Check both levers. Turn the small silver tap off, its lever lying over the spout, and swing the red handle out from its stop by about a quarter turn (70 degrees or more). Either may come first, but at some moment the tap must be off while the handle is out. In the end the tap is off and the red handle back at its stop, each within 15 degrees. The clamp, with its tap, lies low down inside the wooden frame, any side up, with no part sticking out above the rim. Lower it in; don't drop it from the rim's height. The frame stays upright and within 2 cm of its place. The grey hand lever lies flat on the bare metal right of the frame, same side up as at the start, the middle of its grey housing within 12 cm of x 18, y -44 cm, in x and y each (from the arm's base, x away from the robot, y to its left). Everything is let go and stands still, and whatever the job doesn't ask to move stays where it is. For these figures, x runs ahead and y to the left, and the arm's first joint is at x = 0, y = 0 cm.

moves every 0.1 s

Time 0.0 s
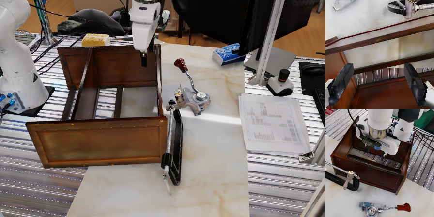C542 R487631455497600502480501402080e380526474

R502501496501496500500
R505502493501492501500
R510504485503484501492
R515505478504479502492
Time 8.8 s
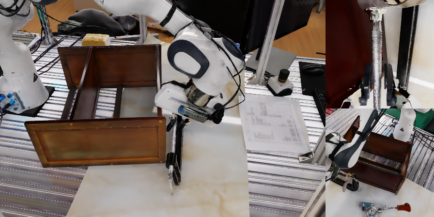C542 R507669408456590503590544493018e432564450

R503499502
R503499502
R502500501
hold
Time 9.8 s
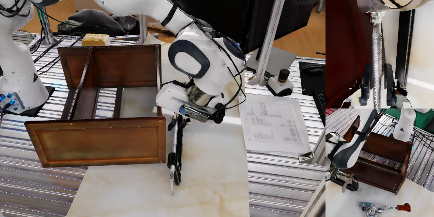C542 R508669409457590504590543493018e432564449

hold
hold
hold
hold
R499499500499500500482
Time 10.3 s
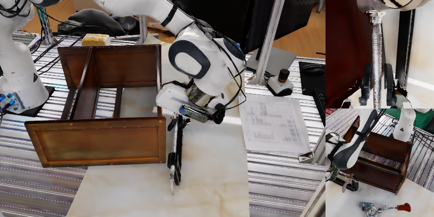C542 R508669409457590504590544493018e432564449

R499499500499500500482
R500499500499500500489
R500499500499500500489
R500499500499500500489
R501496500
R502493500
R508487500499500498490
R514480501499501496490
R527479503498502492490
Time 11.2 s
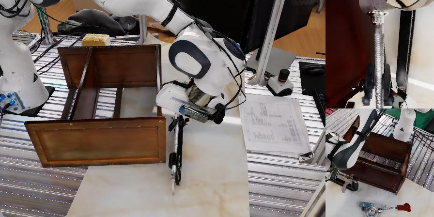C542 R508669409457590504590543493011e432565449

R539479505498504489490
R550479507498505485490
R556479508497506484490
R557479507497506483490
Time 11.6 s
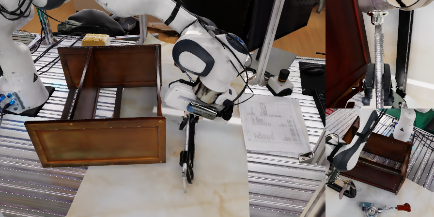C542 R518669411467594505594534489011e434567450

R554478506497506484490
R543477504498505488490
R538476502498505489490
R534475501498504490490
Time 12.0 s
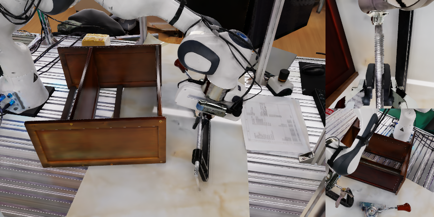C542 R527670413475597505596525486011e435569450

R533475500497504489490
R529475500498503491490
R527474501498503491490
R525474501498503492490
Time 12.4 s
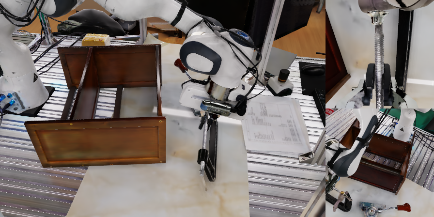C542 R533671413481598504597520483011e436571450

R525474500498503492490
R525474500498503492490
R525474500498503492490
R525474500498503491490
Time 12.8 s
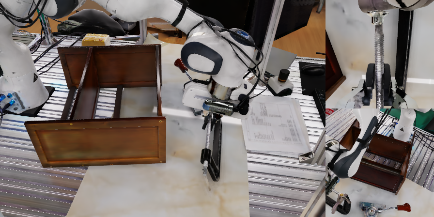C542 R535671414484599503597517482011e437572450

R523474500498503492490
R520473500499502493490
R517473500499502494490
R516473500499502495490
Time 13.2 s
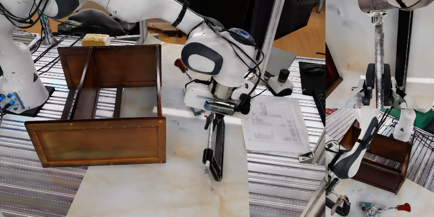C542 R537672414485599503597515481011e437572450

R515473500499502495490
R515473499499502495490
R513474499499501495490
R509478499499500496490
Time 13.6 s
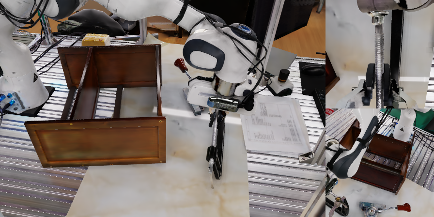C542 R541668414489599503597511480011e437573450

R502484500
R498490500
R496492501
R495495501
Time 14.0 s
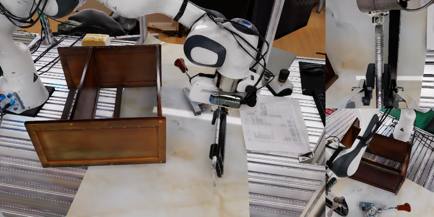C542 R542666413491600502598509480011e437572451

R495497501
R494499501
R495500501
R497501500
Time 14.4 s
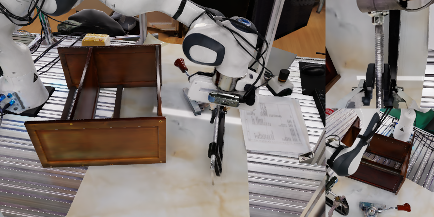C542 R541665414490599502597510480011e436570451

hold
hold
R502500498
R502500498
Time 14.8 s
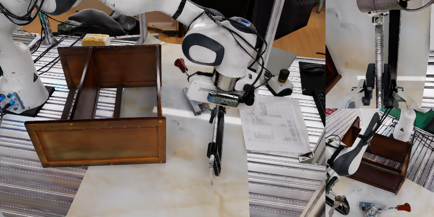C542 R540665414490599503597510480011e436570451

R502500498
R501500498
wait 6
R503502501
R504504501
R507509503500499499490
R510514504
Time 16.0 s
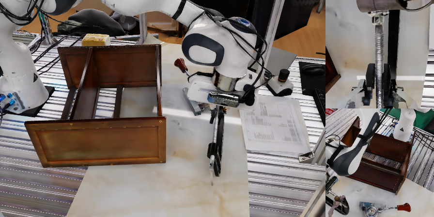C542 R541665414491600502597510480011e436570451

R503518506
R494521507
R486521509500498501490
R478520509
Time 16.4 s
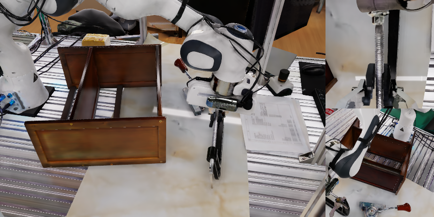C542 R541669414492600502598508480011e437571451

R473516510501498503490
R467518510501499505490
R463523510501499506490
R461529510502499507490
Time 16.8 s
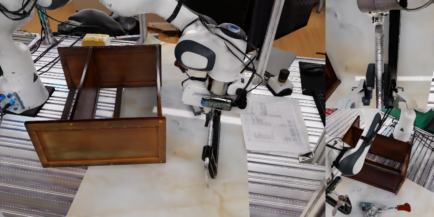C542 R537670415492600502598508480011e434566452

R461535510502499508490
R459541510502499509490
R464549509502499508490
R469556508502499508490
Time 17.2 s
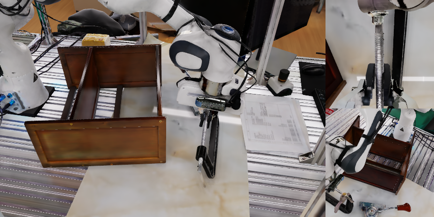C542 R533671416491600502598509480011e433563452

R474562507501499507490
R478566506501498506490
R480569506501498505490
R481568506501498505490
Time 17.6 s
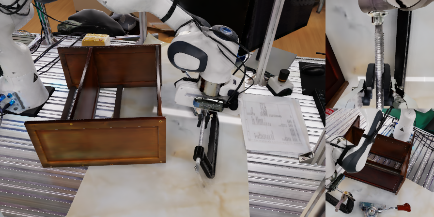C542 R531672417491600502598510480011e432563452

R482568505501498505490
R483571505501498504490
R484571505501498504490
R485571505501498504490
